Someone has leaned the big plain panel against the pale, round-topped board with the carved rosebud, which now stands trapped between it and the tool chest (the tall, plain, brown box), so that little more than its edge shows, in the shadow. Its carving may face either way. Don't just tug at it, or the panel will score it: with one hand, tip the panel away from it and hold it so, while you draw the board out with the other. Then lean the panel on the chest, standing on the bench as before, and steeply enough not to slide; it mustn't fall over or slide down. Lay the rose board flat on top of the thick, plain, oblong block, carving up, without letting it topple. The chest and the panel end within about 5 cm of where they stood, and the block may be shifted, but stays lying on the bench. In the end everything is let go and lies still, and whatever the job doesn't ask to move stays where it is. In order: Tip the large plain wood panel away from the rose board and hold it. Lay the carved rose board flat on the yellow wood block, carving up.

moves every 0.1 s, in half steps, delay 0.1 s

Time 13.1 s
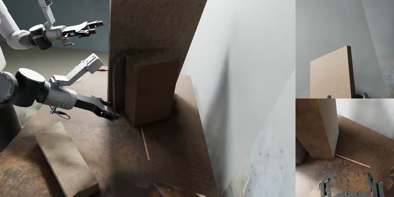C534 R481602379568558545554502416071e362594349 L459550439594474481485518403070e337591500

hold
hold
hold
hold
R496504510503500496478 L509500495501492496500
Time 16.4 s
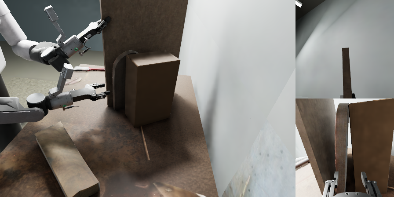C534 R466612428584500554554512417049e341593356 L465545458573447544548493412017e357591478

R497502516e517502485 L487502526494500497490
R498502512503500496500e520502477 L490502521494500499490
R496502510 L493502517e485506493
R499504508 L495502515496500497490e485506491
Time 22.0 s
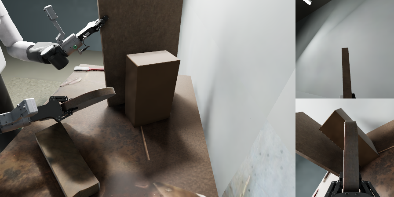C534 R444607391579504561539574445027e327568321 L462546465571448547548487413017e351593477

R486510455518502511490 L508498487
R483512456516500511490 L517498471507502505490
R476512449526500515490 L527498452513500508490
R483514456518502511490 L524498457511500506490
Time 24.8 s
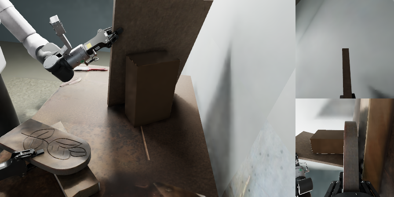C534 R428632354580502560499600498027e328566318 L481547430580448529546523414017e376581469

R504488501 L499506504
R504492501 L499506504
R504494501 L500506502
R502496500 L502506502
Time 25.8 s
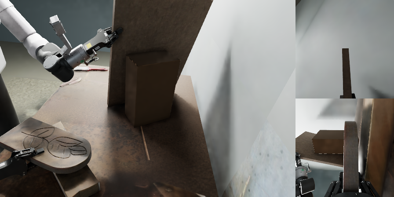C534 R429631353580500560500600500027e328566319 L481547430580448530547523415017e376581469

R502504490500528500490 L502506502
R500506490500530502490 L502506502
R500506490502530502490 L502506502
R499506492502530500490 L500504502
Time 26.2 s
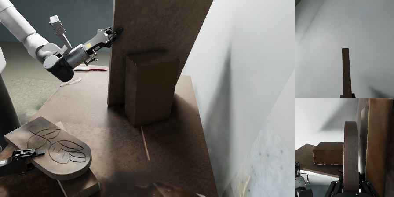C534 R430631351591500541500600500027e321567326 L481547430580448530547523415017e376581469

R501510492500530500490 L502504502
R501512492500530502490 L502506502
R503512496502522500490 L502506502
R500512500502512500490e490516533 L500504502
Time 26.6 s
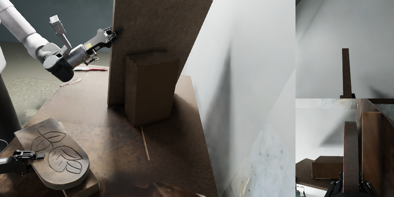C534 R431632349597500523500600500027e316570333 L481547430580448530547523415017e376581469

R500514500500508500490 L500504502
R501518496500508502490 L502504502
R500516498500506502490 L502504500
R500510500 L502504500
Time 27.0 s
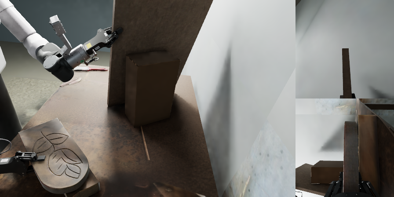C534 R431634349598500519500600500027e315572337 L481547430580448530547523415017e376581469

R498506502 L502504502
R498506502 L500504502
R498506502 L500504502
R498506502 L502504502
L502504500
L502504500
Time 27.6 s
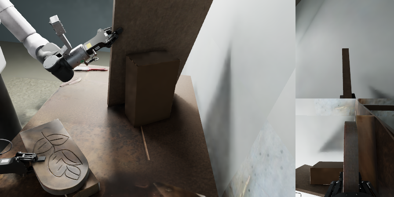C534 R431635349598500518500600500027e315572338 L481547430580448530547523415017e376581469

L502504502
L500504502
L500504502
R500500500500500500522 L502504502500500502540
R500500500500500500522 L502504502500500502540
R500500500500500500519 L500500498500502500538
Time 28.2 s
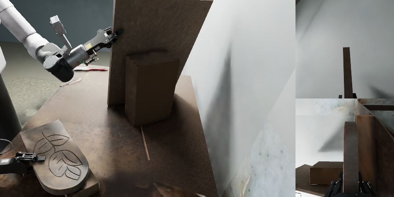C534 R431635349598499518500600500044e315572338 L481548431581449530547524415041e376581469

R498504500500500500505 L500496498500502498518
R498504500 L501496496500502500505
R498504500 L501498496
hold
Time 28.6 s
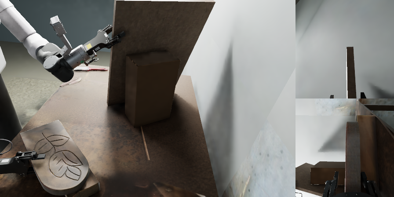C534 R431635349598499518501600500048e315573338 L481547431581449530546524415059e376581470

hold
R478502496 L489508496
R457502492 L475516492
R437502487 L461524491500508500500
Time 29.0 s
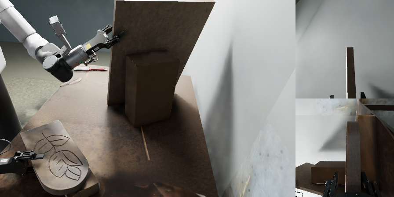C534 R427635348598499518501600501048e314571338 L479549430581449530546523415059e374582471

R437498487 L461524493500512500500
R445498488 L464522498500512500500e456528517
R469498492 L476512496500506500500e463522502
R479490494 L483516505498506502500
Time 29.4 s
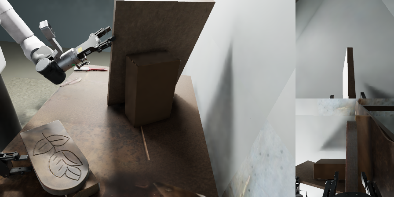C534 R418634346598499518500600501048e310567338 L473552429582448524541524412059e369586474

R481482495 L483510503500510500500
R478482496 L483510503500510500500
R482484497 L486508502500508500500e476512510
R487486496 L488506500e477512504
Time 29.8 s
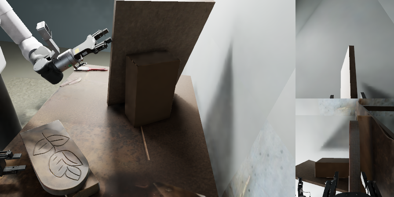C534 R414632346598500518500600500048e307563337 L469554429584448518534524409059e364588477

R489488496 L489506504498504502500
R490490496 L489504502
R490490496 L491504503500506500500
R490488496 L492506501500506500500
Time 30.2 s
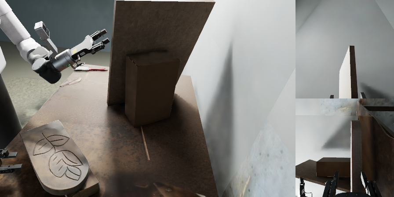C534 R412630345598500518500600500048e306561337 L468555430584449517532523408059e362589478

R492490497 L494504501
R496494497 L496502497
R500496498 Le491504494
Le491504494
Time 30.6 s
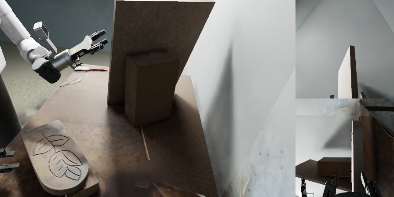C534 R411629345598500518500600500048e305560337 L467555430585449515531524408059e361590480

hold
hold
hold
hold
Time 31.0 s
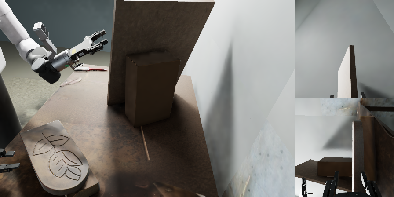C534 R411629345598500518500600500048e305560337 L467555430585449515531523408059e360590479

hold
hold
hold
hold
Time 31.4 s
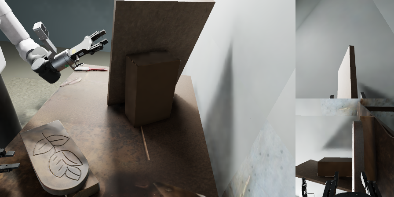C534 R411629345598499518500600500048e305560337 L467555430585449515531523408059e360590479

hold
hold
hold
hold
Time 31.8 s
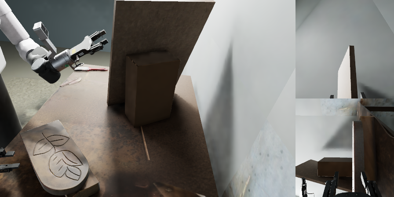C534 R411629345598499518500600500048e305560337 L467555430585449515531523408059e360590479

hold
hold
hold
hold
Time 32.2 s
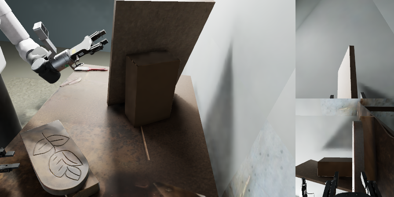C534 R411629345598499518500600500048e305560337 L467555430585449515531523408059e360590479

done
